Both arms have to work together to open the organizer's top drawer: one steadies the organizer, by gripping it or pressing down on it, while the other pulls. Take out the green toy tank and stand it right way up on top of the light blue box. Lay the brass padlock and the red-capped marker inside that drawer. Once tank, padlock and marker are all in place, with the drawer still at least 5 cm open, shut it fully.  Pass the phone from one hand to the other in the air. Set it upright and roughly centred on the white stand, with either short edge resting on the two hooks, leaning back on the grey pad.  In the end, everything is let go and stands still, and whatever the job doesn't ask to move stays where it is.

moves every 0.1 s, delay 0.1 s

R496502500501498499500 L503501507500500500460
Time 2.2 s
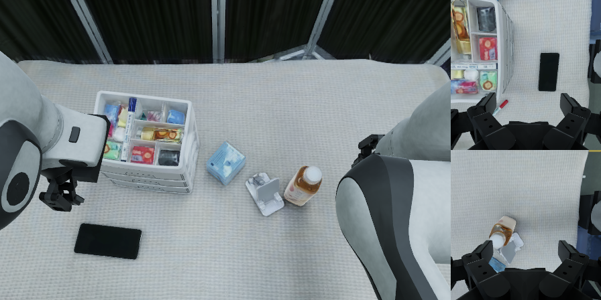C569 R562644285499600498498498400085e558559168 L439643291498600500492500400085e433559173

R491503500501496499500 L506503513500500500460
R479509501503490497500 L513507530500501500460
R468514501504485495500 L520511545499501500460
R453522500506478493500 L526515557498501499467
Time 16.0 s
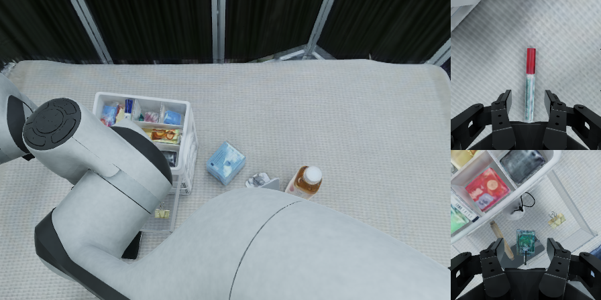C569 R452669289500600499574500433057e542556227 L389706329499600500427499432045e424564252

L495498500
L497499500
hold
R502499500
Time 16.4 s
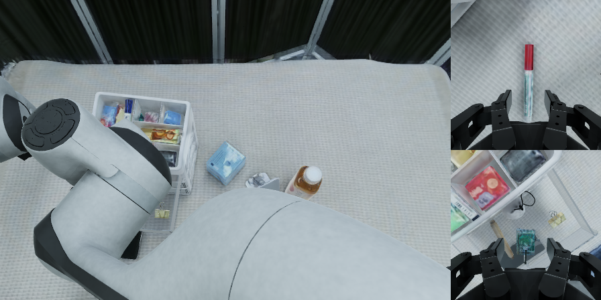C569 R452669289500600499574500433057e542556227 L387705330500600501426500433045e423564252

R502499500
R502499500
R502499500
R502499500
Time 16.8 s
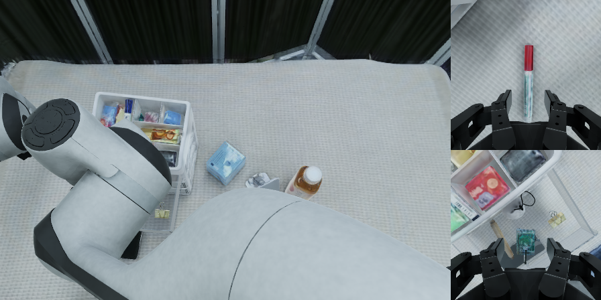C569 R452669289500600499574500433057e542556227 L387705329500600500426500433045e423564252

R501504500 L499506500
R501510500500501500500 L499512500
R501521500500502500500 L499521500
R500531499500503500500 L498528501501501500500
R498534499 L498528503
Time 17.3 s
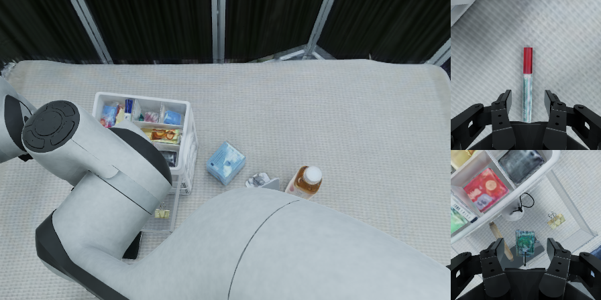C569 R453671289502600500573499432057e541557228 L388709328501600498426499433045e423566255

R496533499 L498526504
R495530500 L498522505
R495526501500500503500 L499517505
R495524501501500503500 L499511505
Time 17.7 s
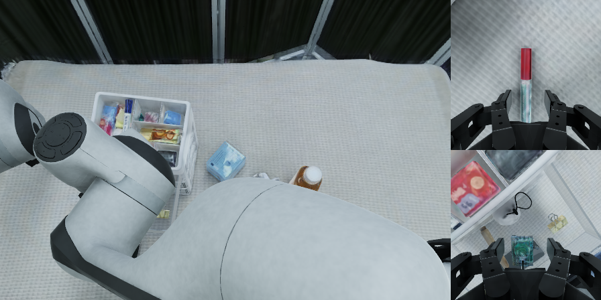C569 R453678289503600499573498431057e540559232 L387717328501600498426499433045e421569259

R495522501 L499506505
R496517501 L499502505
R496513501 L499500505
R496510501 L499500504
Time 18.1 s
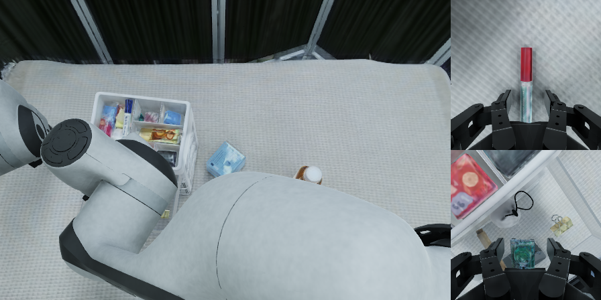C569 R453681289502600499573498431057e540559234 L387718328501600498425499433045e421570260

R496509501 L499500503
R496508501
R496508501
R498508500
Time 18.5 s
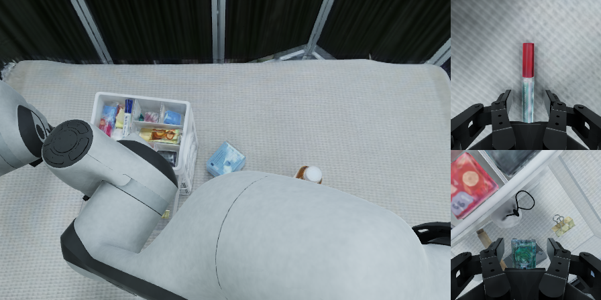C569 R453681289501600500573499431057e540560235 L387718330500600500425500433045e421570260

R499506500
R499503500
hold
hold
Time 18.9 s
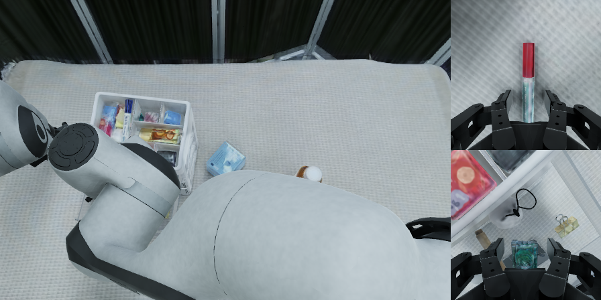C569 R452684289500600500573500431057e539560235 L387718330500600500425500433045e420570260

hold
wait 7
R500499501500500500460 L500499500500500500460
R500499501500500500460 L500499500500500500460
R500499501500500500460 L500499500500500500460
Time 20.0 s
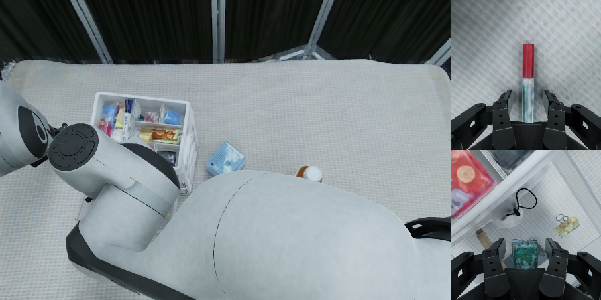C569 R452683289500600500573500431044e539560235 L387718329500600500425500433032e420570260

R500499500500500500460 L500499500500500500468
R501499500500500500465 L500499500500500500478
R501500500500500500467 L501499499500500500484
R501500500500500500467 L501499499500500500484
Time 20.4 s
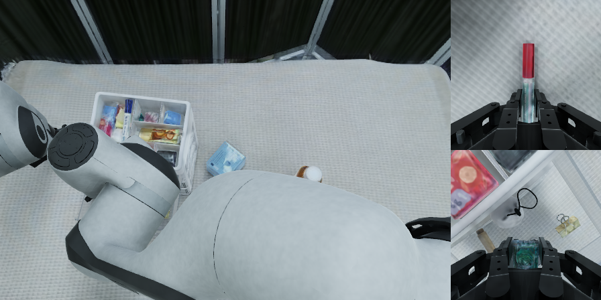C569 R452683289500600500573500431033e539560235 L387718329500600500426500433016e420570260

R501500500500500500467 L501499499500500500484
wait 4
R501493500 L501493500
R501487500 L501486500
R501470499 L501468498
R501455498 L502452496499499500490
R507443497498501499490 L507435483498495501490
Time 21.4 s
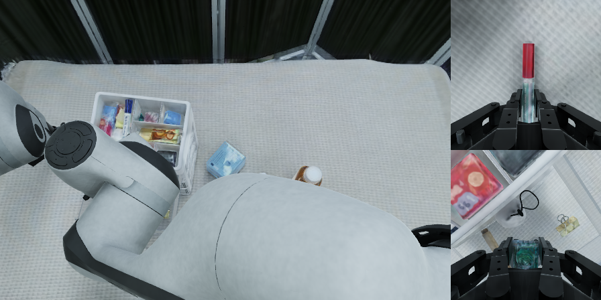C569 R452680290499600502572502431033e540559233 L387714330500600501425501433016e421568257

R512437496498501499490 L511424471497490502490
R532441497498505499490 L519424454497484503490
R550447498498509499490 L525427441497480503485
R568456501498512499490 L530433433497476503485
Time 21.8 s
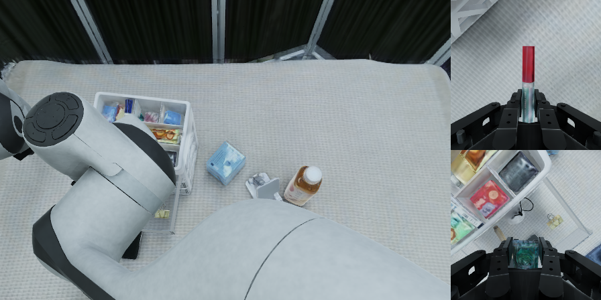C569 R457660292499600501568501426033e544554219 L391692323498600500434498425015e426557238

R580463502498515499490 L533437430497475503485
R584478507499516499490 L540442431497473504490
R582490512499517500490 L546446434497472505490
R572512520498517500490 L554453438498471506490
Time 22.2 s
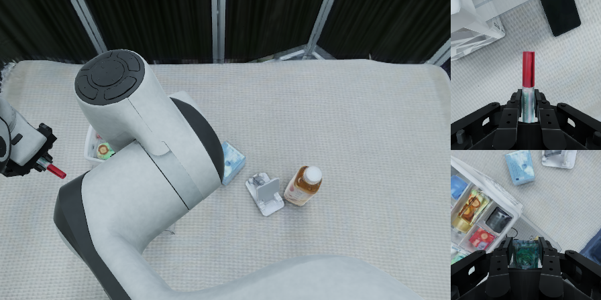C569 R477651296500600502556501417033e547552207 L400677307497600496452495412015e430551214

R563530527498516501490 L559458441498470507490
R550547536497515502490 L565468448498474506490
R540558543498514502490 L570475455499477505490
R533565547498514501490 L575487468499483504490
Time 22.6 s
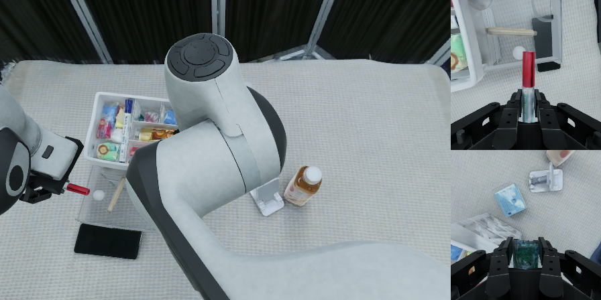C569 R499658308501600502538501408033e549552208 L422665290494599491480490403015e436554188

R529569550498514501490 L577497477500488503490
R520568541498511502490 L567507485499493502490
R511565533498508502490 L555514490498495501490
R501561522498505502490 L533525493498496500490
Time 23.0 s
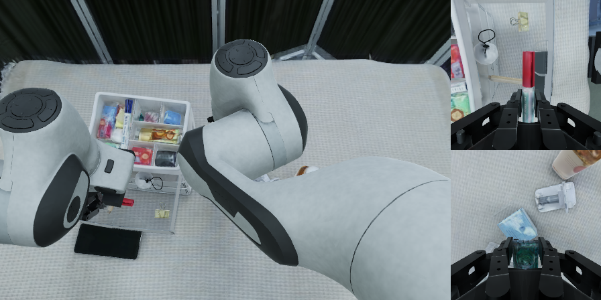C569 R508675318501600501528501404033e551554223 L442665285492599492487491401015e438556180

R495558514498503502490 L516534497499497500490
R492549509 L505537499499497500490
R492540507 L502535499498497500490
R492531507 L502528501498497500490
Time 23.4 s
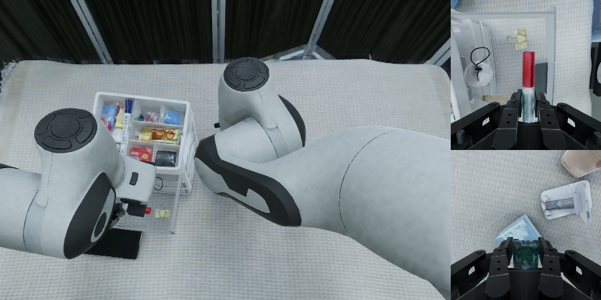C569 R510691321501600500525500403033e553558236 L447674283492599492487491401015e438555183

R493526507 L502522502498497500490
R493522506 L503514504
R494521506 L503508504
R494516505 L503504505
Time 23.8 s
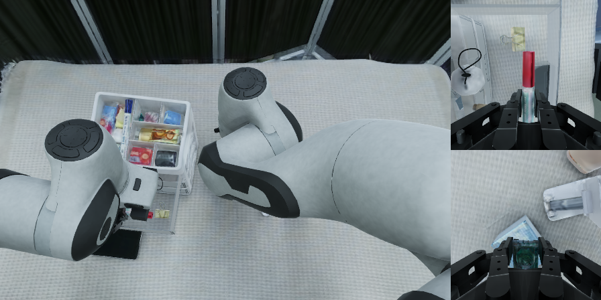C569 R509698322500600500525500403033e553561242 L447680282492599491488490401015e438554188

R494512505 L502502505
R494509505 L502502505
R494507505 L502502505
R495506505 L502502504
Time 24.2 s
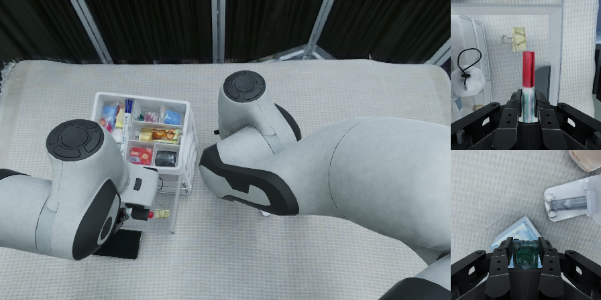C569 R509699322500600500524500403033e553562244 L448680282492599491489490401015e438553189

R495506504 L502501504
R497505503 L501500504
R499503502 L500499503
hold
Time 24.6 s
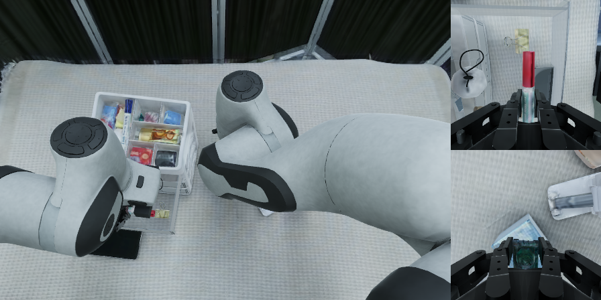C569 R508701323500600499524500403033e553563245 L448681283492599490490489401015e438553190

hold
hold
L499499499
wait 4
L499499498
L499499498
R500499499501500500519 L499499498500501500514
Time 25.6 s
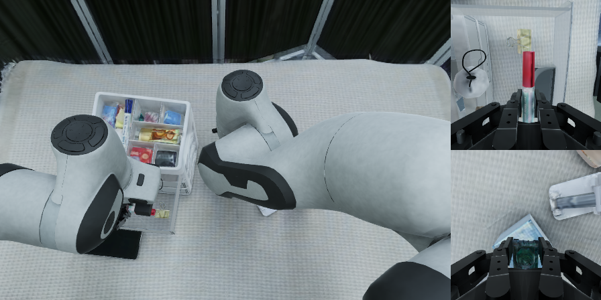C569 R508701323500600499524499403033e553563246 L448681283492599490490489401015e438553191

R500499499501500500519 L499499498500501500512
R500499499500500500519 L499499498500501500512
R501499498500500500512 L499499498500501500505
R501499498 L499499498
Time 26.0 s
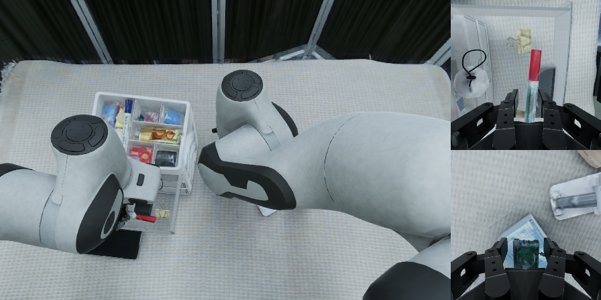C569 R508701323499600500524500403052e553563246 L448681283492599490490489401027e438553191

R501499498
R501499498
R501499498
R501499498
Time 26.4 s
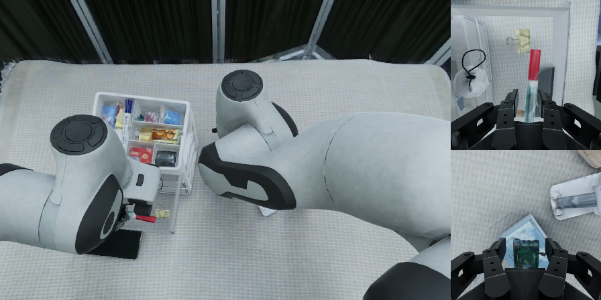C569 R508701323499600500524500403052e553563246 L448680283492599490490489401027e438553191

R501500498
R501500498
hold
R500493499 L501494501
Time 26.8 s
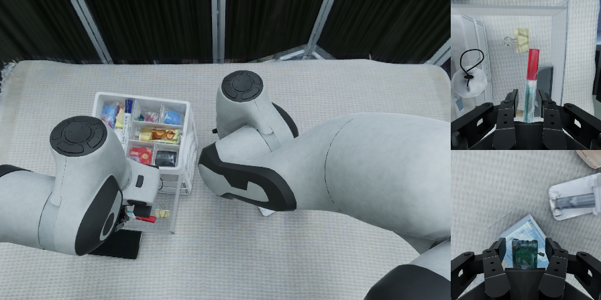C569 R508701323500600500525500403052e553563245 L448680283492599490489489401027e438553190

R500487500 L501488502
R498470499501501500500 L502472504
R497455497 L503458507
R487440492506505500500 L495452511502499498500
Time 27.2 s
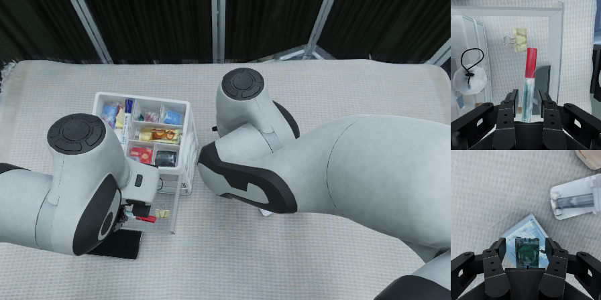C569 R508697324499600502523502403052e552561242 L448677282492599489489488401027e438554188

R479430489512509500500 L485453514502499497500
R471425484519514500460 L464465516503499495540
R465423479523518501460 L446477519503499494540
R462426479525518501463 L432491521503499493540
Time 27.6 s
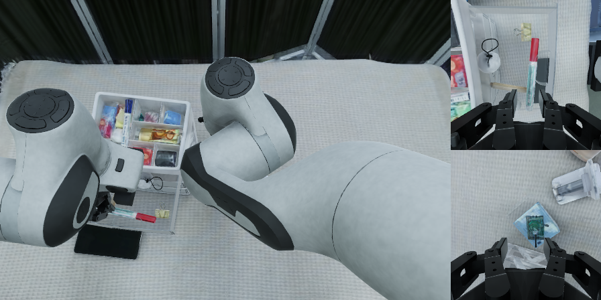C569 R498674323499598518511518402040e550555224 L440664287495600493489493401040e437556181

R463429481526518501472 L425500523502499492540
R463448489521515501481 L425513526503499492536
R462466496516512501490 L426523530503499492527
R461489505510508501500 L433530530502500494518
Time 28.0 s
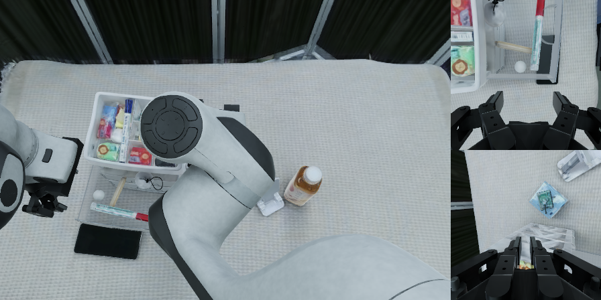C569 R486655318503591541497541409011e548552208 L418664291503600498490498401075e435555184

R460504512505506501500 L439533529501500495509
R465510518501504501500 L453528525500500497500
R469513520498503501500 L466522522
R478510519497502501500 L480514518
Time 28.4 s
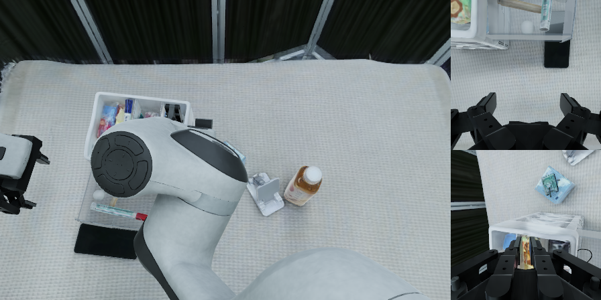C569 R476656318504588547493548412012e547552210 L402671295508600499489500401085e432552195

R485507516497502500500 L489508516
R491503513 L494505513
R493501510 L496504511
R494500509 L497504510
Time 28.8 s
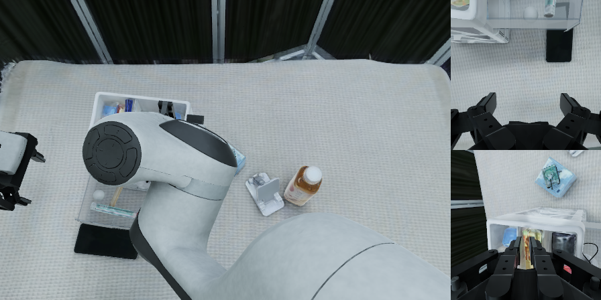C569 R474657320504589546492546412012e546553216 L400672296507600498489499401085e431551200

R495500508 L497504510
R495501507 L498504509
R497502505 L498504506
R498502503 L499503503
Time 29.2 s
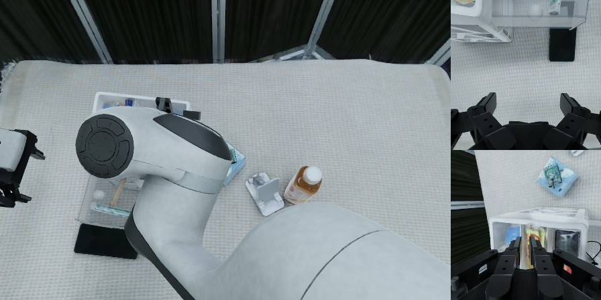C569 R473657321505589545492546411012e546553218 L400673298508600499490500401085e431551202

hold
hold
L501498500
R501499498 L501498499
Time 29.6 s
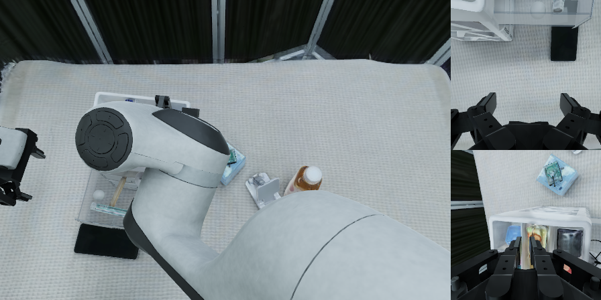C569 R472658322505589545492545411012e546554220 L399673299508600499490500400085e430551203

R501499499 L501498499
R502499499 L501498499
R502499499 L501498499
R502499499 L502498499
R502499499 L502498499
R502499499 L502498499
R501503499 L502499499
R501506499 L502499499
R501510498 L501500498
R500513498 L501500498
R499516497 L501501498
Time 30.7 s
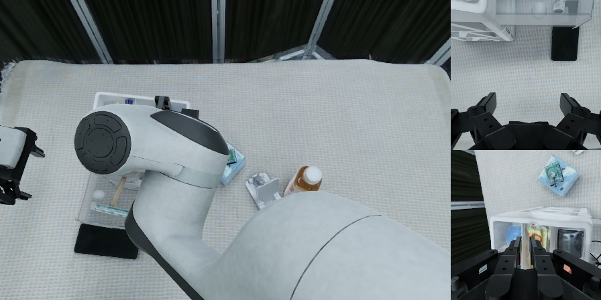C569 R473658322506589546492546412012e546554220 L399673299508600499490500401085e430551203

R498517498 L501501498
R497517498 L501501498
R497517499
R496516500499498502500
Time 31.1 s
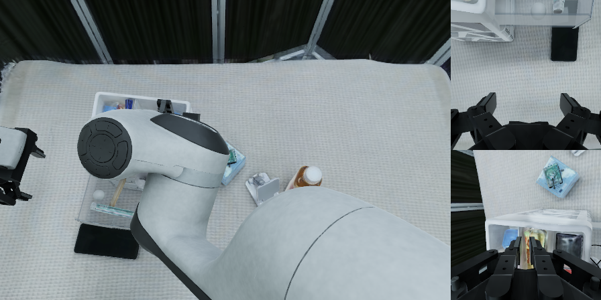C569 R473661322507589546492546412012e546554222 L399673299508600499490500401085e430551203

R496515502499498502500
R496512502499498503500
R496509501499499503500
R495507502499499503500
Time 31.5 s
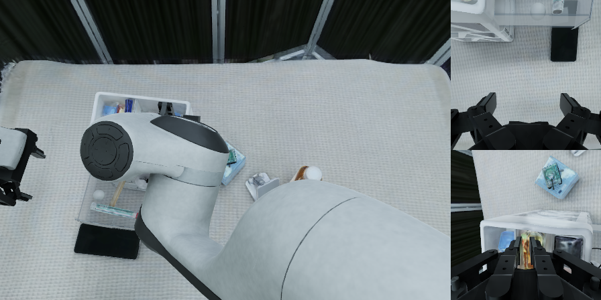C569 R474663322507589546492546412012e546554223 L400673299508600499490500401085e430551203

R495506502499498503500
R495506502499498503500
R495506502499498503500
R496506501499499503500
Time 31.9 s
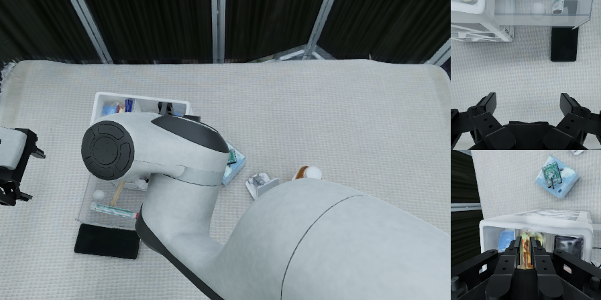C569 R473664322506589546492546412012e546555224 L400673299508600499490500401085e430551203

R497505500
R498503499
hold
hold
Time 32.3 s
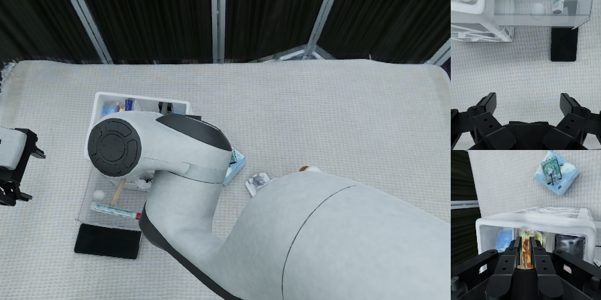C569 R472665323504589545491545411012e546555226 L400673299508600499490500401085e430551203

hold
hold
hold
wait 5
R501499500501500499488
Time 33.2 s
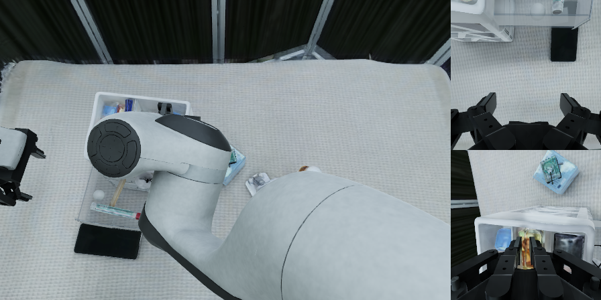C569 R472665322504589545492545411012e546555226 L400673299508600499490500401085e430551203

R501499500500500499488
R502499500500500499491
R502499500500500499495
R502499500500500499495
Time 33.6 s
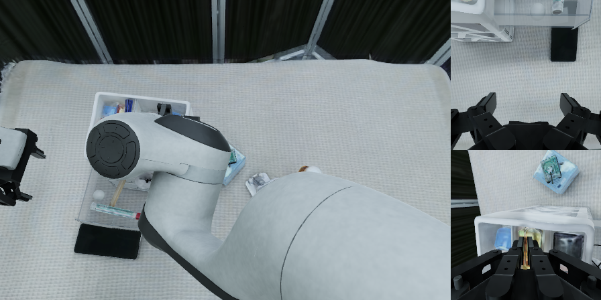C569 R472665322504589545492545411005e546555225 L400673299508600499490500401085e430551203

R502499500500500499495
R502499500
R502499500
R502499500
R502499500
R502494500
R502489500
R502483500
R502478500
R501469498
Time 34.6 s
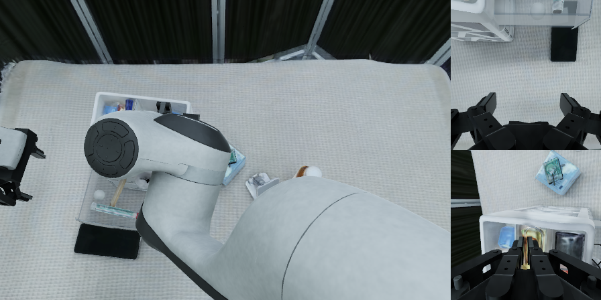C569 R472662322504589545493546411005e546554223 L400673299508600499490500400085e430551203

R499462497
R494466484499499503495
R490474471498497505495
R487487452496495508495
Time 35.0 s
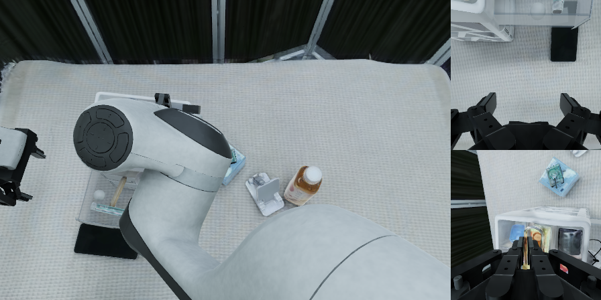C569 R472652320503589545493545411005e546553213 L400673299508600499490500401085e430551203

R487497439495494509495
R487503434496493510495
R489506435498494511495
R493518449499495509495
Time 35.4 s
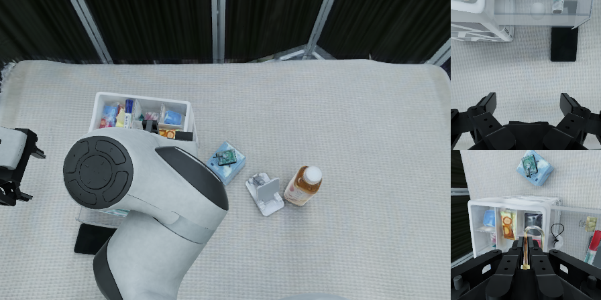C569 R467652300493592538496538407005e547552200 L400673299508600499490500401085e430551203

R496530463500496508495
R499544482500498506495
R499553494499499505495
R497553501499501504495
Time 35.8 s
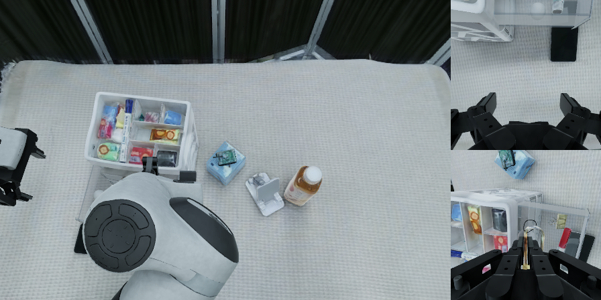C569 R467660291488592538498538408005e548552195 L400673299508600499490500401085e430551203

R493551504499501504495
R489542504498501505495
R486534503498501506495
R485527502497501506495
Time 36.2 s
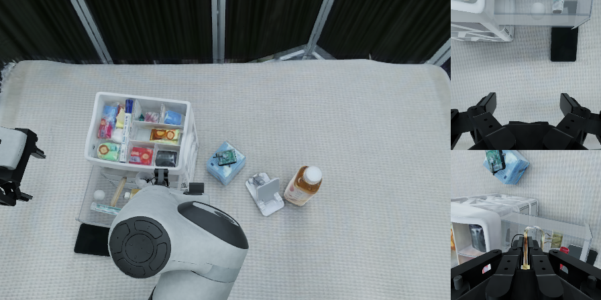C569 R470675291490591540499540408005e545552204 L400673299508600499490500401085e430551203

R485523501497501506495
R487521498495501505495
R488518497494501505495
R487510499495501506495
